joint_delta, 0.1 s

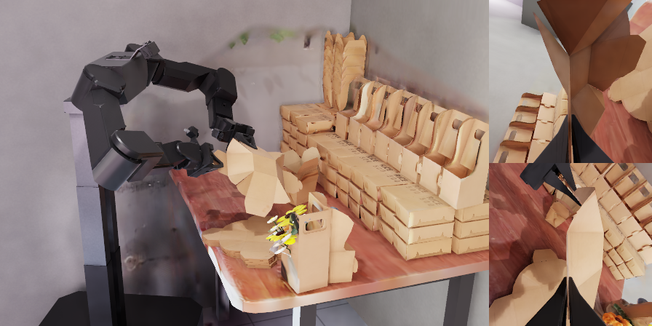R joints -61 63 104 -135 -17 -21 24, 325 -119 244, 64 66 -40, 72 -33 61, 1. L joints 64 -43 -104 114 -9 23 -22, 413 25 251, 64 -76 -11, -34 -15 -93, 2. Camera 563 -1705 835, -10 93 -34, 99 10 0

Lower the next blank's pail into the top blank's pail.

R555466491530494425427499 L512494500532456489426498
